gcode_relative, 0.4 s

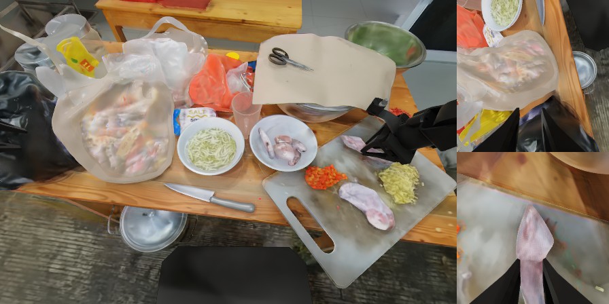R 481 -321 33, 24 28 -93, 76 -65 1, 22. L 387 352 211, 34 -41 -85, -79 36 -49, 24. Base. Camera 218 25 467, 50 0 -87, 1 -100 0

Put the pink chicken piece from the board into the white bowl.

T1 G91 G1 X4.6 Y3.0 Z21.4 A-0.2 B-0.7 C0.6 S17.2
T2 G91 G1 X0.0 Y0.0 Z0.0 A0.0 B0.0 C0.0 S25.7
